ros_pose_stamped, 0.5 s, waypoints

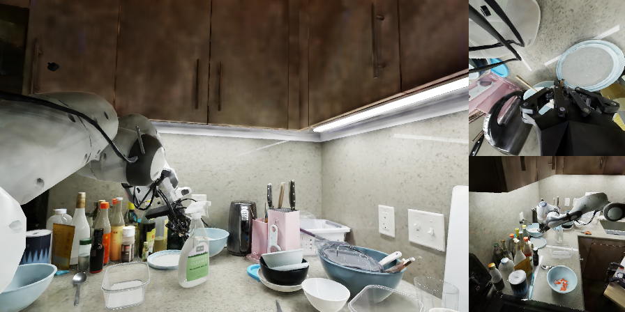R 799 241 106, 29 -27 -92, 0 96 -28, 8. Camera -29 -295 383, 93 37 7, 37 -93 3
pose: {position: {x: 0.7993, y: 0.2413, z: 0.1061}, orientation: {x: -0.020, y: 0.980, z: -0.138, w: 0.143}}
gripper: {position: 0.0080}

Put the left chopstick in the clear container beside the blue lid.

pose: {position: {x: 0.7072, y: 0.2651, z: 0.1718}, orientation: {x: -0.021, y: 0.980, z: -0.138, w: 0.141}}
gripper: {position: 0.0004}
